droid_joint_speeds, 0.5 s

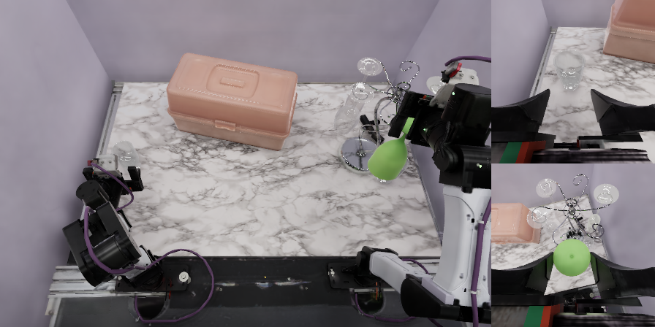R joints -7 62 94 -61 6 5, 264 -344 388, 85 -19 -49, -23 -97 -3, 75. L joints 35 79 10 55 32 7, 310 420 89, 98 4 -20, 4 -100 1, 91. Camera -164 56 955, 50 -2 -87, -2 -100 2

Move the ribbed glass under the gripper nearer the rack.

[-0.04, 0.15, 0.03, 0.15, -0.01, -0.01, 0.62, -0.11, 0.28, 0.14, 0.14, -0.11, -0.03, 0.00]
